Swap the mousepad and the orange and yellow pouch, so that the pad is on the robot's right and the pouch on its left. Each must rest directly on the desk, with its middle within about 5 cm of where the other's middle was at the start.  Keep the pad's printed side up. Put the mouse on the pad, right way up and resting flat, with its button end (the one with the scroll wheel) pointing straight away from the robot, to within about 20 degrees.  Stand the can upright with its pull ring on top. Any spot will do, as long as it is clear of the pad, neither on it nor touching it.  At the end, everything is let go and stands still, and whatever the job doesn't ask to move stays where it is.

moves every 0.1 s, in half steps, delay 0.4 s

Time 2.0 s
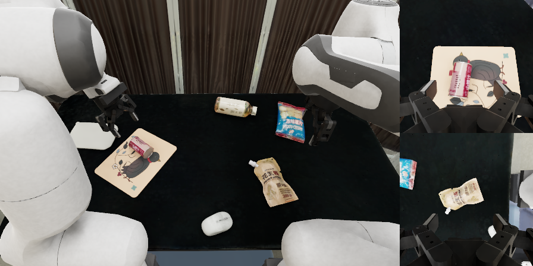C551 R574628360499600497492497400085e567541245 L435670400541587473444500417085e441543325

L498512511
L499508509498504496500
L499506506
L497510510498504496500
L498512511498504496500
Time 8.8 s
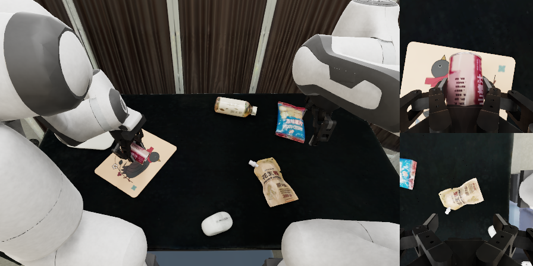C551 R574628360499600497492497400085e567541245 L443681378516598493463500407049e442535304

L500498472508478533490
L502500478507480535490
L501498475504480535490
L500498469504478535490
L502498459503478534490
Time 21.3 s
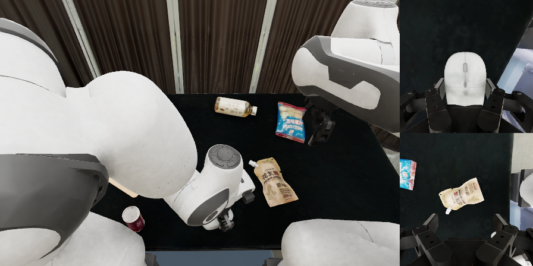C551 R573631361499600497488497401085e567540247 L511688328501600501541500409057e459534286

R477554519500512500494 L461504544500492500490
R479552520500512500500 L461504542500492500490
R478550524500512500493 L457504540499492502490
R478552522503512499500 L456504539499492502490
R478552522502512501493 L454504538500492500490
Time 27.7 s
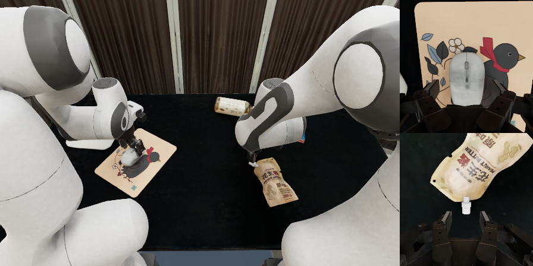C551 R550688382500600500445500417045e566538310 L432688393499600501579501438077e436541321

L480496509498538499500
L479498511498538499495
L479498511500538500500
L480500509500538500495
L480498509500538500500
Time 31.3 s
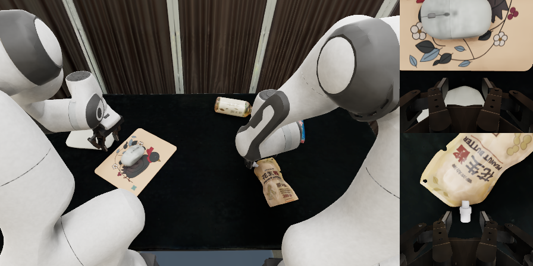C551 R550699382500600500444500417045e566543321 L410696403501600500445500416052e422548328

R501504498 L499508502
L497508501
L499506502
L500508500
L500508500
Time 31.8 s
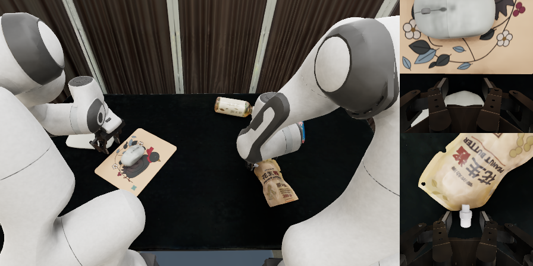C551 R551700381500600500444500417045e566544322 L410700403501600500446500416052e420550330

L500508500
L499506502
R500500500500500500460 L499506502
R500500500500500500460 L499504502
R500500500500500500460 L499504502
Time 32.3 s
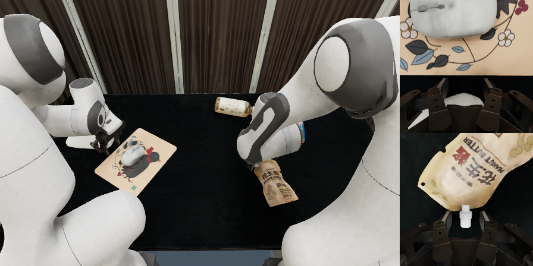C551 R551700381500600500444500417045e566544322 L410702403501600500445500416052e420551331

R497502493498500499467 L499504502
R498502492498500499476 L499504502
R502500501500500500482 L499504502
R502500501500500500482 L499504502
R502500501500500500482 L499504502
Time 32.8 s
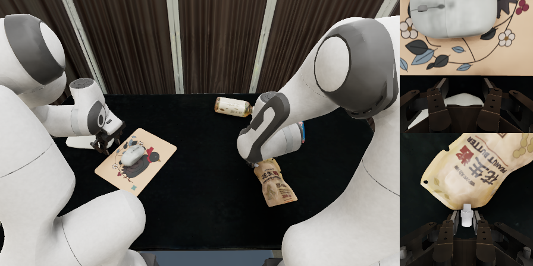C551 R551700381500600500444500417018e566544322 L410702403501600500445500416052e420551331

L499504502
L499504502
L499504502
L499504502
L499504502
L499504502
L499504502
L499504502
L499504502
L499504502
L499504502
L499504502
L499504502
L499504502
L499504502
L499504502
L499504502
R500474500 L499500502
R500450500 L499496502
R497424505500496500490 L511496493
R492420505500492500490 L521498485500496500500
R492446505 L525498482
R494454522500486500490 L526498481500496500500
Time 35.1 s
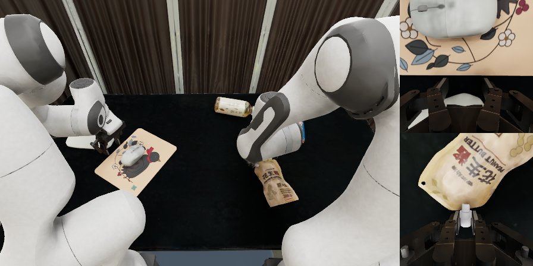C551 R551697382500600500444500417018e566543319 L410702403501600500445500416052e421551331

R491454539500474500490 L530500478500494500500
R488452542500478500490 L530500478
R490454540498476499490 L532500478500496500500
R488460542500468500490 L531500476500492500500
R491464539500476500490 L527500479
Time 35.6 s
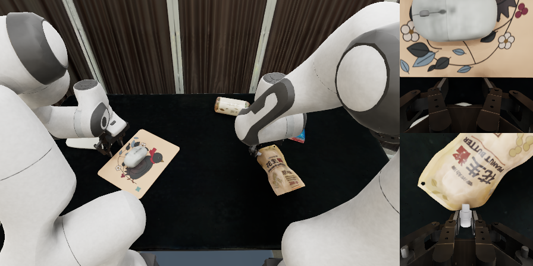C551 R550682387500600500455500411018e566538308 L416701399501600499449500414052e423549330

R491464539500478500490 L532500478501496498500
R487462541498470499490 L532500478500494500500
R487464541500476500490 L530500478
R490462543498478499490 L533498480502494501500
R490462543500470500490 L530498478502492501500
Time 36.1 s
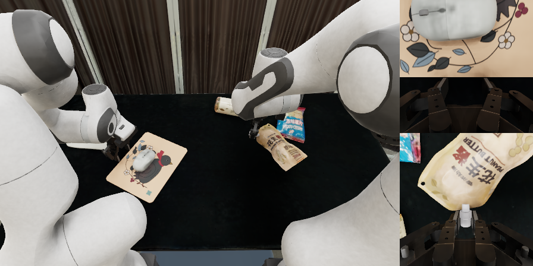C551 R549673397500600500477500403018e566537308 L423701394501600500452500412052e427547329

R490464540500476500490 L527500479
R490462540500476500490 L530500481500496500500
R487462544500470500490 L532500482500494500500
R487464541501478498490 L530500481
R491460541499478497490 L533500480500496500500
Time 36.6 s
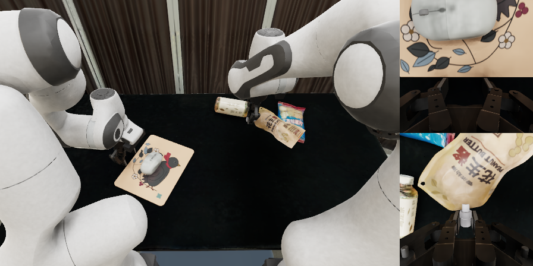C551 R546663410500600500502500400018e566539311 L431701389501600500457500410052e430545327

R488462542499470497490 L530500481500492500500
R488462542500476500490 L529500483500494500500
R492464537500480500490 L535498481502494501500
R492468533500476500490 L539498479502492501500
R490476524500484500490 L549500473500492500500
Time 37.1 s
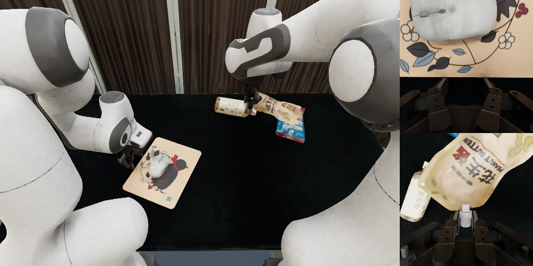C551 R544654420500600500527500404018e566540315 L439701385501600499461500408052e434544326

R494488510 L551500474500494500500
R498500496 L546498479501492498500
R497496498 L546498479501492498500
R496492500 L548500478500492500500
R497494498 L551500482500492500500
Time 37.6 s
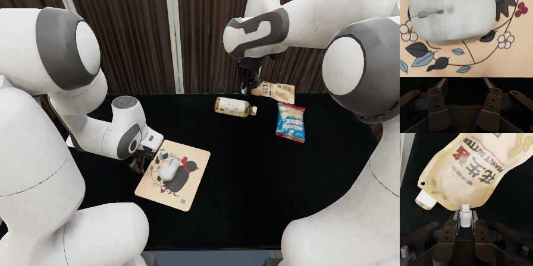C551 R543649428499600499540500408018e567542319 L449701380501600499467500406052e439543325

R497496498 L552500480500492500500
L545498480502492501500
L526498488
L527498491500496500500
L522500490500494500500
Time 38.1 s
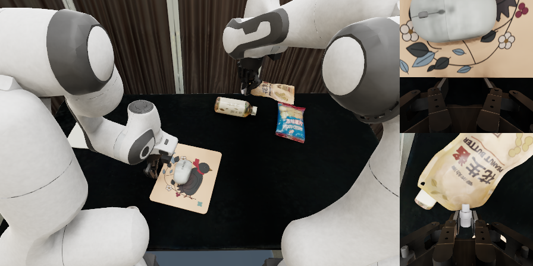C551 R543648427499600500540500409018e566542319 L462702375501600499474500403052e445542324

L528500489
L524500491
L515500495501498498500
L510500495
L516500493501496498500
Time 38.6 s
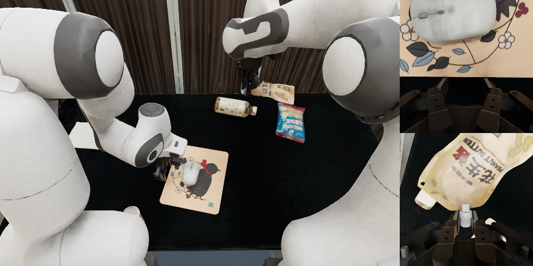C551 R543648427499600500540500408018e566542319 L469701372500600500478500402052e448542324

L519500493
L519500493
L515500495500496500500
L509500496
L504500498
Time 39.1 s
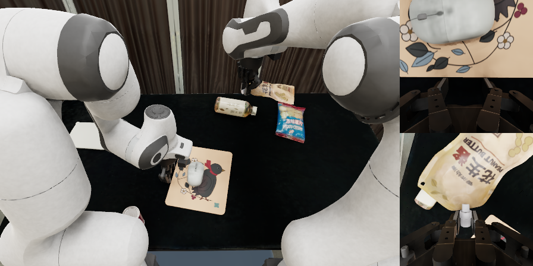C551 R543648427499600500540500408018e566542319 L473701371501600500480500402052e450542323

hold
hold
hold
hold
hold
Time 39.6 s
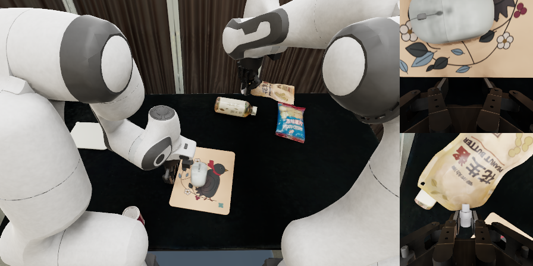C551 R543648427499600500540500408018e566542319 L474701370501600500482500402052e451542323

L519500495
L539500493
L557500490500498500500
L557502490
L553502490500496500500
L553502490
L555502491500496500500
